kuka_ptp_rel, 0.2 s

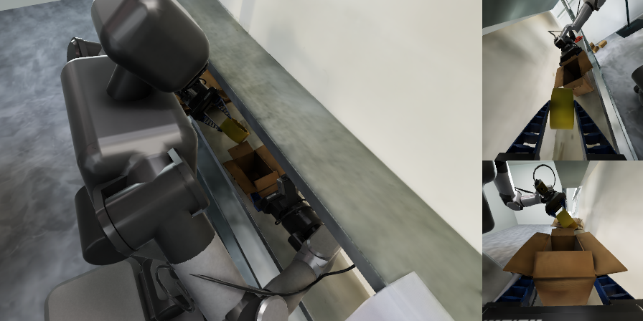R joints -19 -42 24 -81 53 -75 -12, 291 -43 82, -10 98 -14, 99 10 0, 82. L joints 21 40 19 -124 -65 -71 26, 261 172 160, 35 -89 -29, -78 -10 -62, 45. Camera 0 -501 825, 28 58 -77, 90 -43 0

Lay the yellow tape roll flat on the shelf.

R: GRIP(68.4)
L: PTP_REL {A1 2.09, A2 -4.59, A3 0.55, A4 0.27, A5 -4.19, A6 -0.50, A7 15.80}
L: GRIP(28.6)
